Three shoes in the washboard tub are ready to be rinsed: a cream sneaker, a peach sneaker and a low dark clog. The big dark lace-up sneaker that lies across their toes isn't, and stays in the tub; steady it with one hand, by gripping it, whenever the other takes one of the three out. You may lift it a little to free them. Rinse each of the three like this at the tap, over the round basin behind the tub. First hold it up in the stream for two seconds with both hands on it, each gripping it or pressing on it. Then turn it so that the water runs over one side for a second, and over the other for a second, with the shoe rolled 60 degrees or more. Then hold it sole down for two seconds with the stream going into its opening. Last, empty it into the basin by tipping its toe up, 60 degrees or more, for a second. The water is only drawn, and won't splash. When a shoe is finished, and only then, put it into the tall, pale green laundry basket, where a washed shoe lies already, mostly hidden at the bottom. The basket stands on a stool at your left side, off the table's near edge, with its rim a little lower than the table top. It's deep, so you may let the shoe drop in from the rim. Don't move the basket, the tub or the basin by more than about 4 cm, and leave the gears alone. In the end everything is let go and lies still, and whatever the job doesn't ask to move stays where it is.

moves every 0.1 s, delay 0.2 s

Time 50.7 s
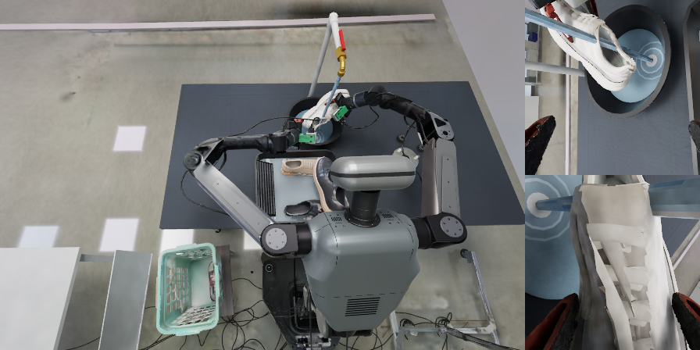C569 R586738428447578532430438536060 L545717381548565560498569428091

R476473521529478478490
R479474518524483482490
R484479514519487486490
R490486510512492491490
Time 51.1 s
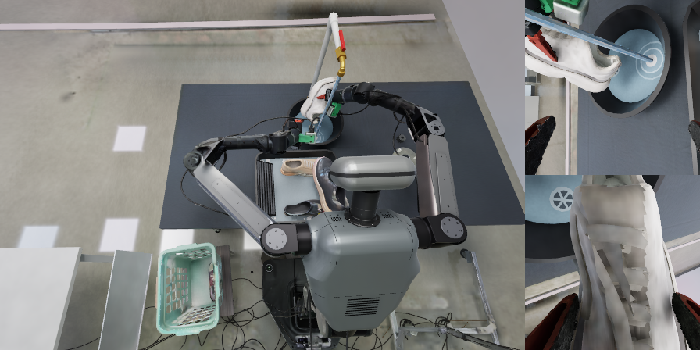C569 R577730436457575550410460484060 L545717381548565560498569428091

R495492505506497496490
R499495504503500498490
R501495503502500498490
R500495503
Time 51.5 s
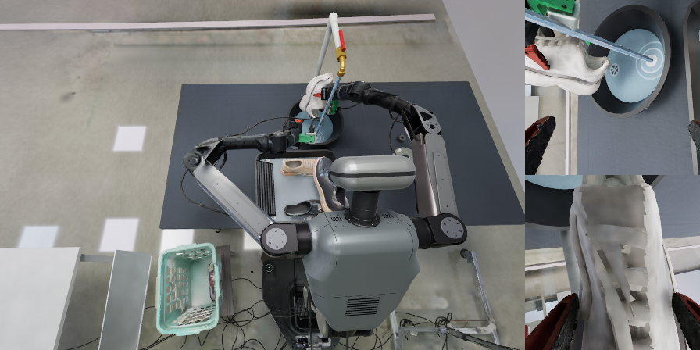C569 R574726439459573555409471471060 L545717381548565560498569428091

R500495503
R500495503
R500496502
R500497501
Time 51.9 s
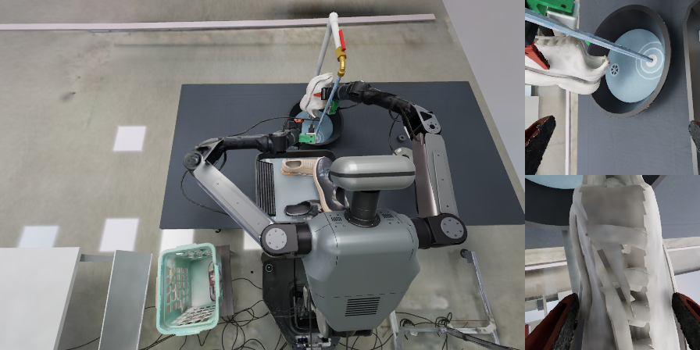C569 R574726439460573555409472471060 L545717381548565560498569428091

hold
hold
hold
hold
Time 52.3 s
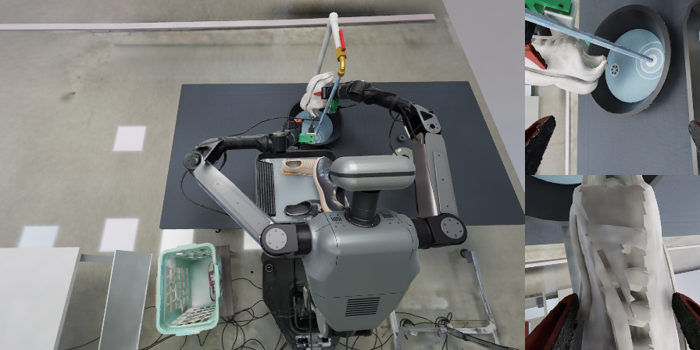C569 R574725439460572556408472471060 L545717381548565560498569428091

hold
hold
hold
hold
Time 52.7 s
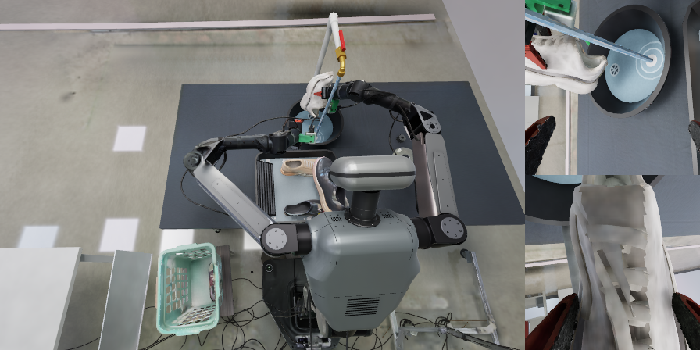C569 R574725440460572556408473470060 L545717381548565560498569428091

hold
hold
hold
R499502499499501502490
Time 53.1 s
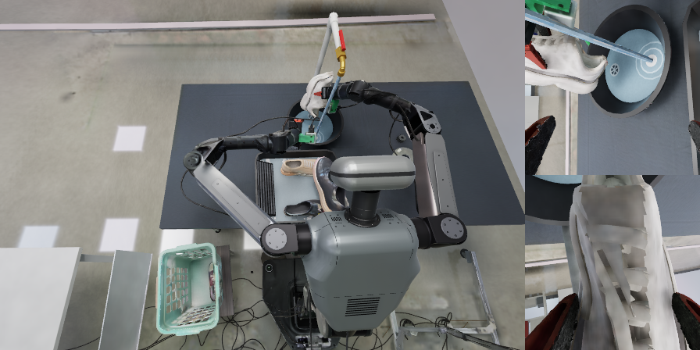C569 R574725440460572556408473470060 L545717381548565560498569428091

R497505493496502507490
R493511485491504514490
R492518476485506520490
R494522470480509523490
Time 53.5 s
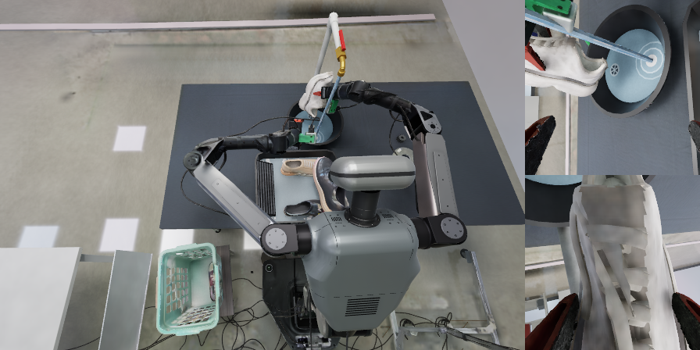C569 R572724438457571555410466473060 L545717381548565560498569428091

R495522466476511526490
R495519462473512528490
R496516460471512529490
R498513460469513529490
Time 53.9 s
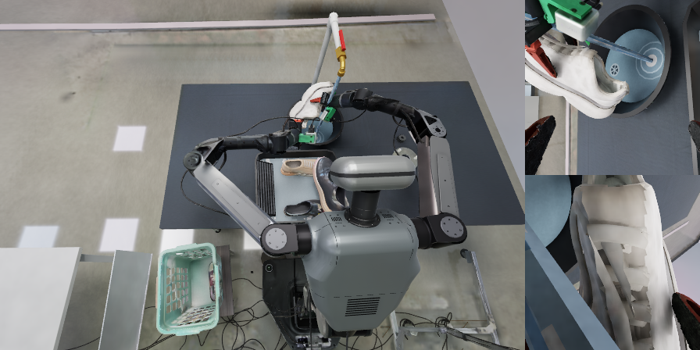C569 R568730426439567542426433500060 L545717381548565560498569428091

R500510462468513527490
R502507464469512524490
R502504468472511521490
R503502473476510518490
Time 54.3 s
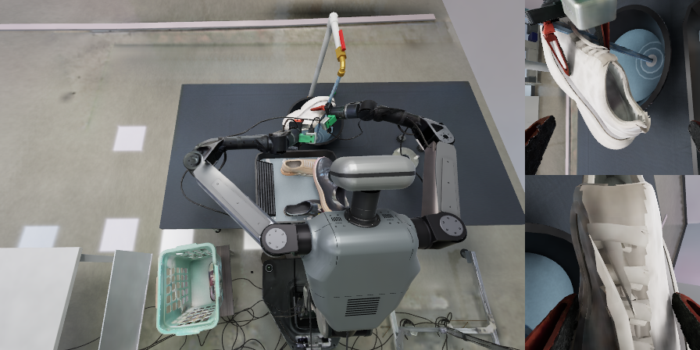C569 R565732411421555528459420543060 L545717381548565560498569428091

R504502480481507514490
R503503487488504508490
R502504494493502504490
R500503496497501502490
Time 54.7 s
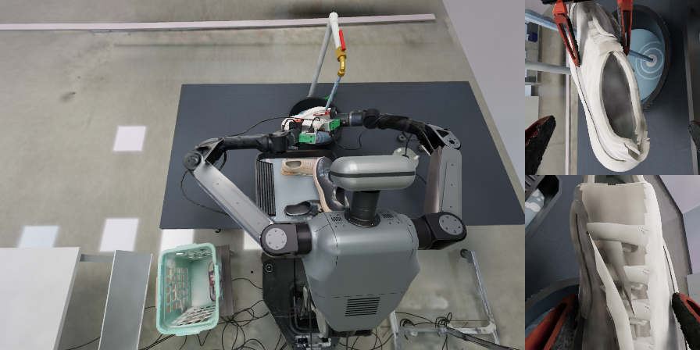C569 R566731402414545523481430569060 L545717381548565560498569428091

R500503497498501502490
R500503497
R500504497497500502490
R500504497497500502490
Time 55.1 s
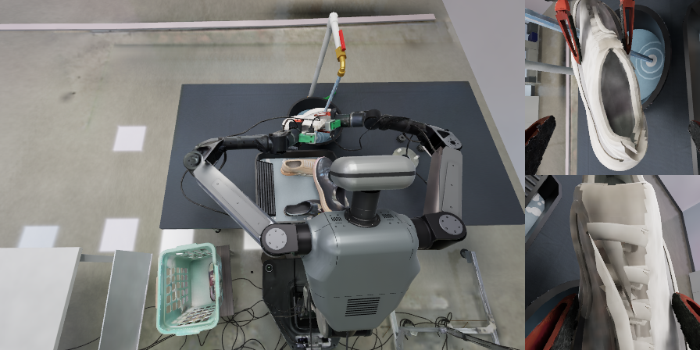C569 R567731401414545523483431570060 L545717381548565560498569428091

R500503499
hold
hold
hold
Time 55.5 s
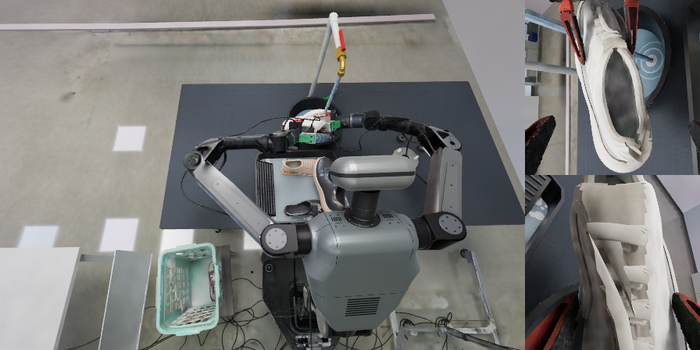C569 R566732400413544522484432572060 L545717381548565560498569428092

hold
hold
hold
L503503503501497500500
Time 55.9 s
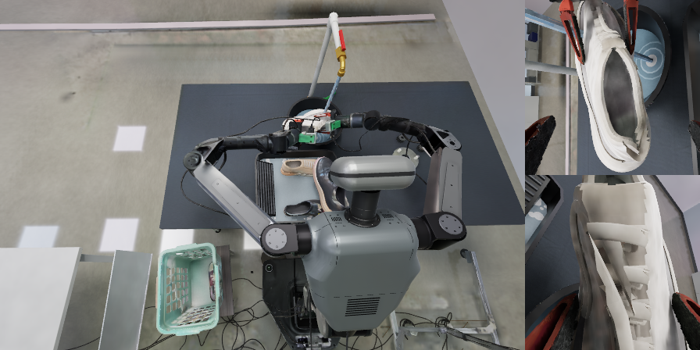C569 R566732401413544522484433572060 L545717381548565560498569428092

L505507507503493499500
L510510506503493499500
L512512504502495499500
L512511505502495499500
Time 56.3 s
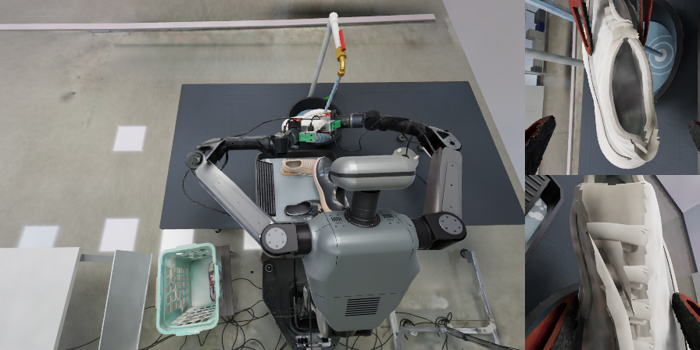C569 R566732401413544522484433572060 L545718383543562565504571430092

L511512506501495499500
L511511506501496499500
L510511507502495499500
L509511508501496500500
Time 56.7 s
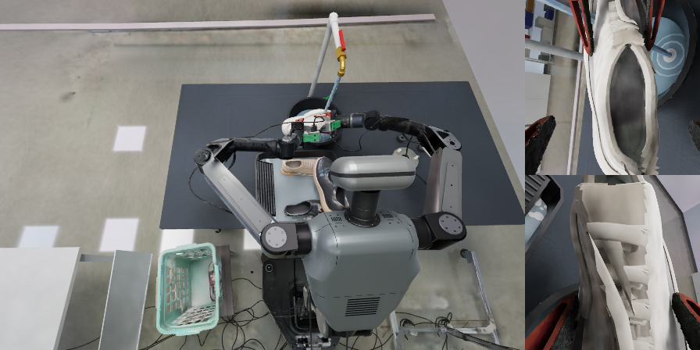C569 R566732401413544522484433572060 L548721386538559571511573433092

L510512507500498500500
L507507505
L506506504
L505506506
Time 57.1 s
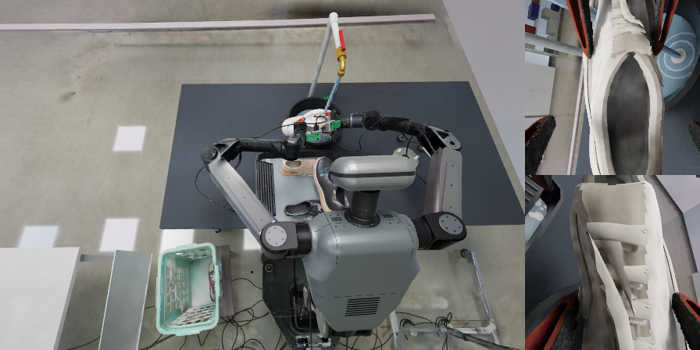C569 R566732401413544522484432572060 L550725389535558574514575435092

L505506506
L505506505
L505505505
L505505505
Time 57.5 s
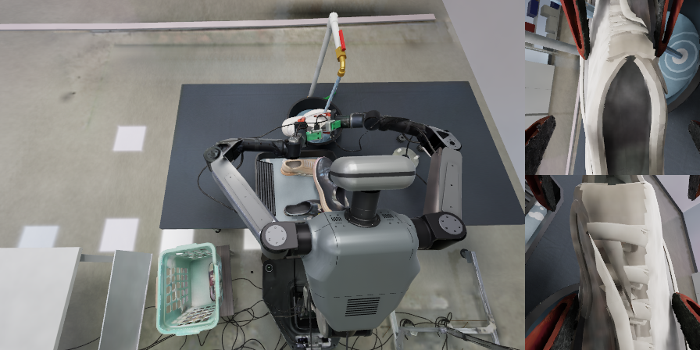C569 R566732401413544522484432572060 L551727391534558574515574435092

L505504504
L505504504
L505504504
L504504503
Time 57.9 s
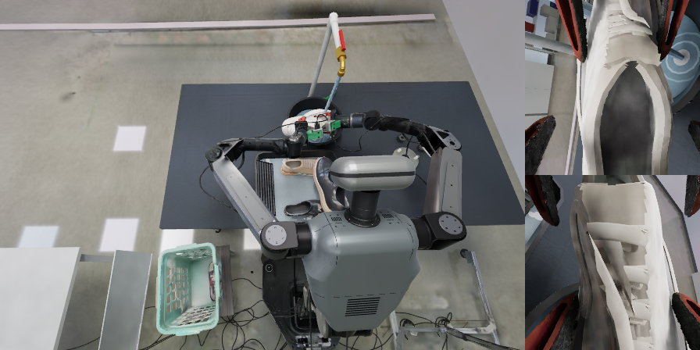C569 R566732401413544522484433572060 L552728393534558574515574435092

L504503503
L504503503
L504502503
L504502501
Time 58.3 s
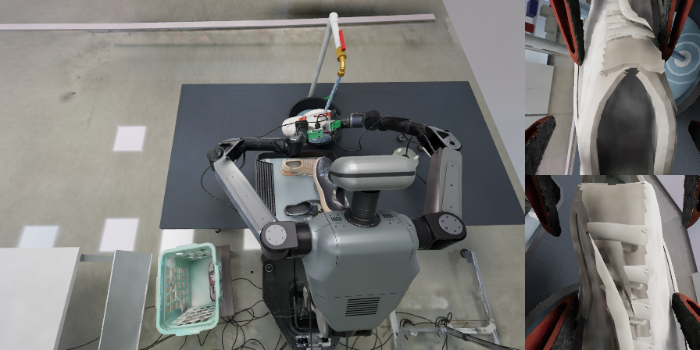C569 R566732401413544522484433572060 L553729395534558574515574435092

L503502502
L503502502
L503502502
L503502502
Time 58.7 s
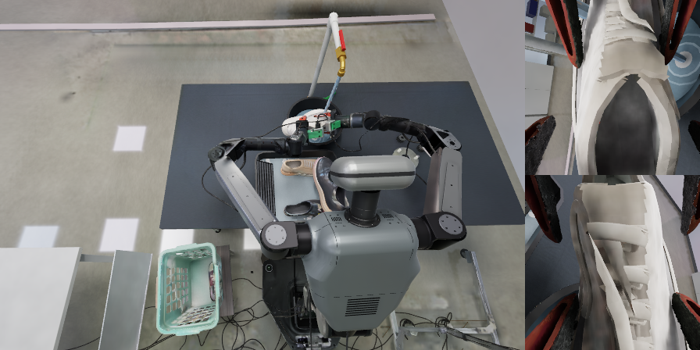C569 R566732401413544522484433572060 L553730396534558574515574435092

L503502502
L503502503
L504502503
L504502502
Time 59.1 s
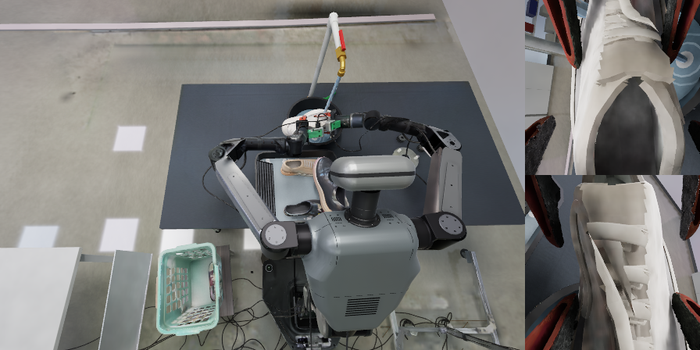C569 R566732401413544522484432572060 L554731396534558574515574435092

L504502502
L503502501500501500460
L502501500500501500460
L502500500500500500460
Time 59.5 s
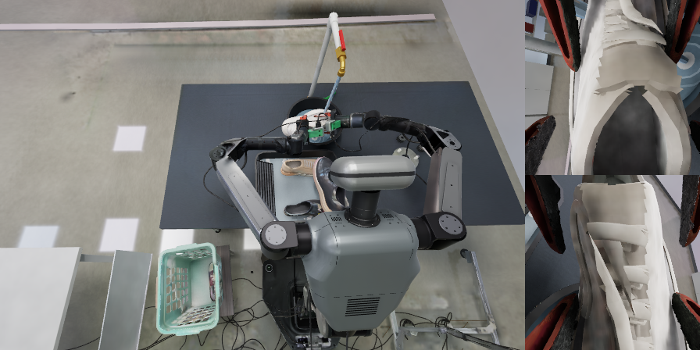C569 R566732401413544522484432572060 L554731397534558574515574435085

L501500500501500500460
L502500500500501500460
L502500500500501500460
L501500500500500500460
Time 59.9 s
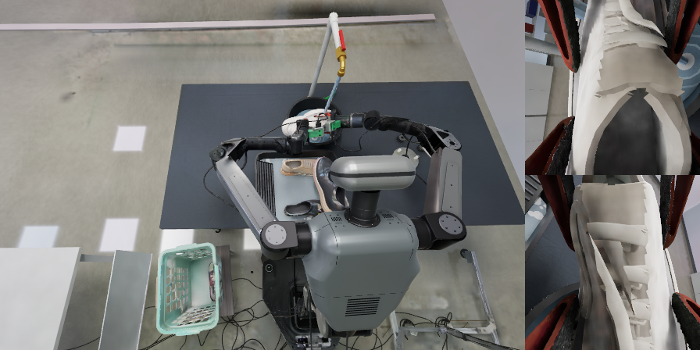C569 R566732401413544522484432571059 L554732397534558574515574435061

hold
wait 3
R500500500500501500532
R500500499500500500532
R500500499501499499527
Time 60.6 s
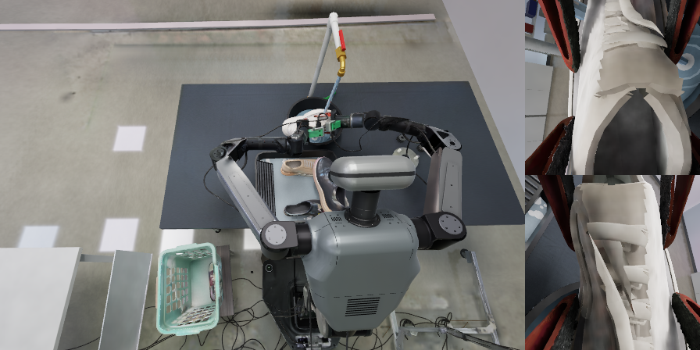C569 R567732401413544522485433572062 L555732397534558574515574434061

R501504499500500498508 L500495503
R501506499 L499494504
R501506498 L500494503
R501505498 L500494502
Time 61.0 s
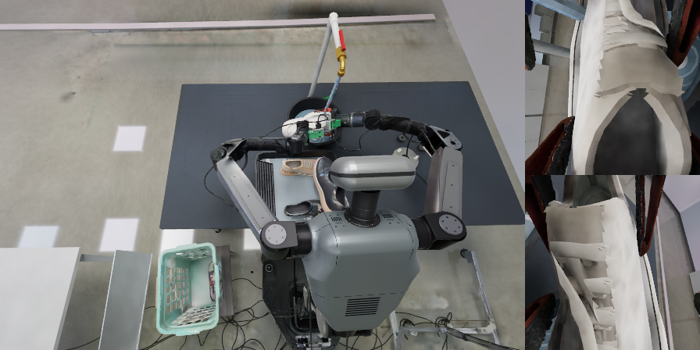C569 R566730401412542523486432572090 L555734396534560572515573433061

R505501498 L496495501
R509498497 L491497500
R513496497 L489499498
R513495498 L487500499
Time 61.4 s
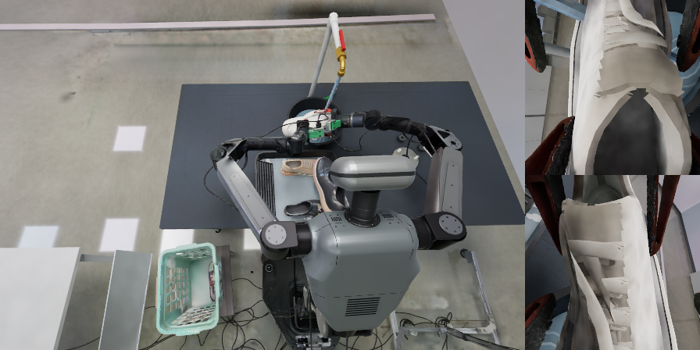C569 R567730400413543522485432572090 L554732397534559573515573434061

R509496500 L491500499
R508496500 L493500498
R509495499 L493500497
R509495500 L494500497
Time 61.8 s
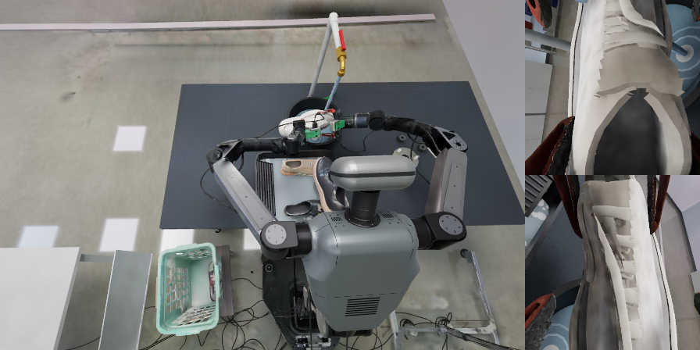C569 R570730399413543522485432572090 L551732397534559574515574434061

R509495501 L493501498
R508496500 L493501498
R508496499 L494501498
R507496500 L495501498
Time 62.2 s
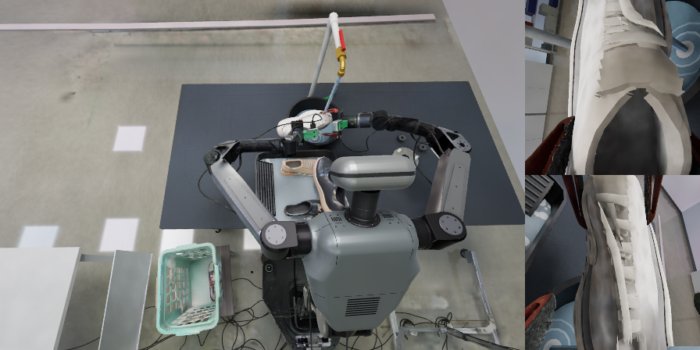C569 R573728399413543522485432572090 L548732396534558574515574434061

R506496500 L495501497
R506496500 L496501497
R506497500 L496501497
R506497500 L496501498
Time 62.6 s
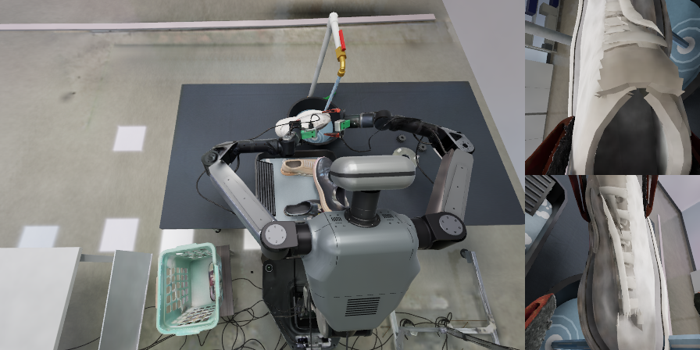C569 R575727398413543522485432572090 L546732396534558574515574434061

R505497500 L497501497
R504497500 L497501498
R503498501 L498501498
R503498501 L498501498
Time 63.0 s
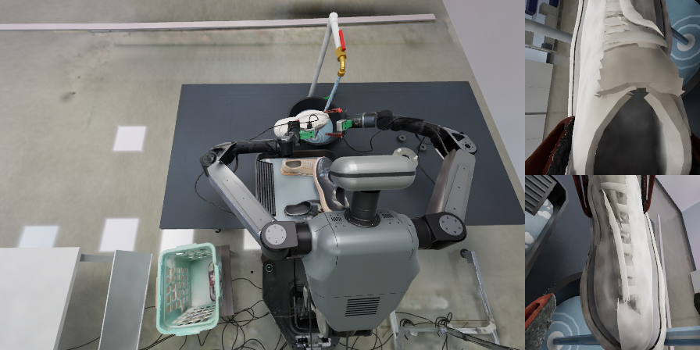C569 R576727398413543522485432572090 L545732396534558574515574434061

R504498500 L498501497
R504497500 L498501497
R504497500 L498502498
R504498501 L498502498
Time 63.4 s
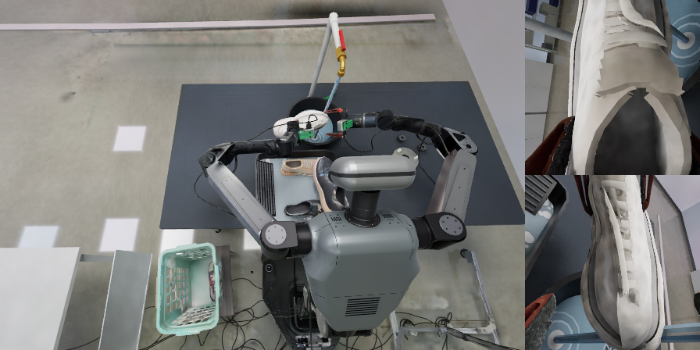C569 R577726398413543522485432572090 L544732395534558574515574434061

R504498501 L498502498
R504498501 L498502497
R504497500 L498502497
R504497500 L498502497
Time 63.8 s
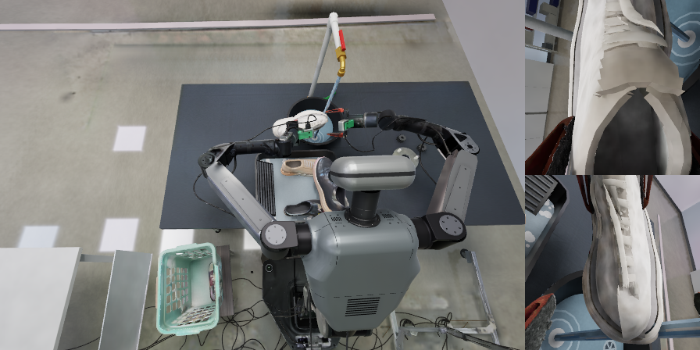C569 R578726398413543522485432572090 L543732396534558574515574435061

R504498500 L498502497
R503498501 L499502497
R502499501 L500502498
L500502498
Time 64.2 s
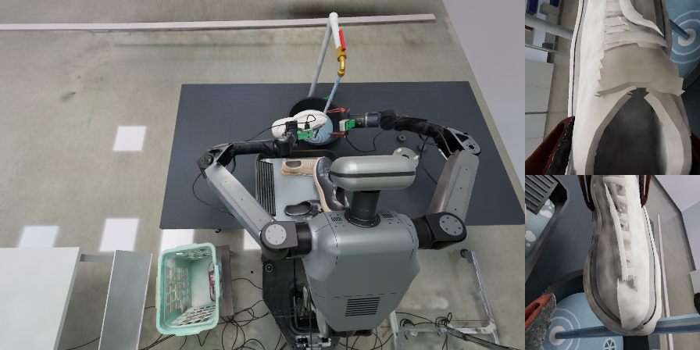C569 R579725397413543522485432572090 L543732395534558574515574435061

L501502498
L500502498
L500501498
hold
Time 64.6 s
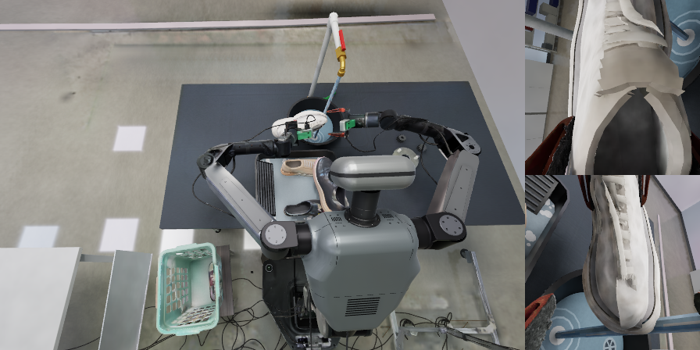C569 R579725397413543522485432572090 L543732395534558574515574434061

hold
hold
L493501502500499502490
L471502507499495505490
L437503514497489510490
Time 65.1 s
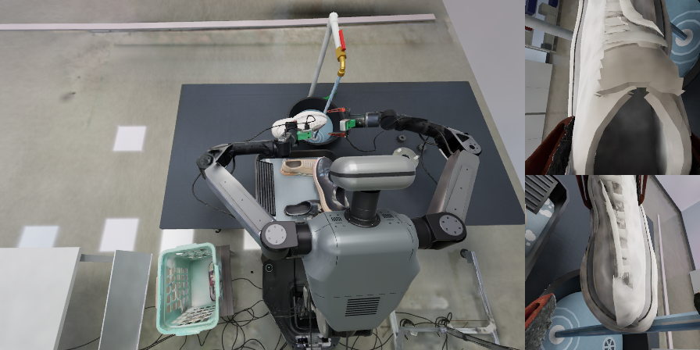C569 R579725397413544523485432572090 L542732395534559573515574434061

L400500518495483515490
L369494516493477517490
L348488503490474516490
L397488499494482509490
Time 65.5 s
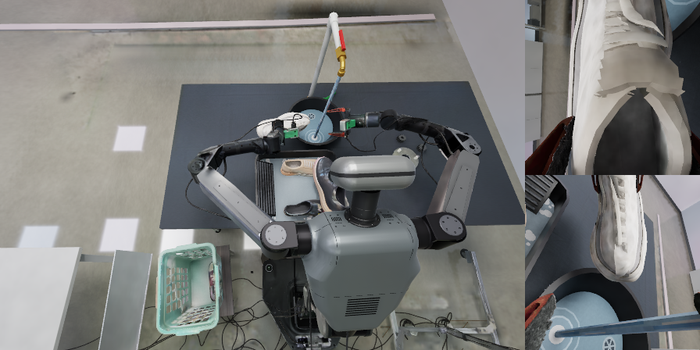C569 R579725397413544523485432572090 L519735397516568571511570430061

L391484484492480508490
L375484461486479507490
L403485469491482505490
L389482453491478503490
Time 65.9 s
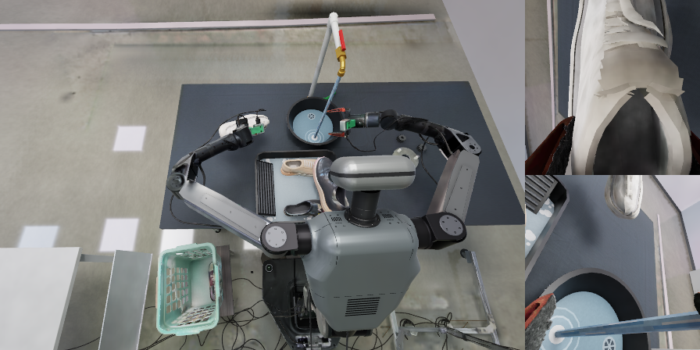C569 R579725397413544523485432572090 L476733392490580560518561422061

L394485427485481496490
L385485400483476491490
L417487429491480495490
L439491425493483490490
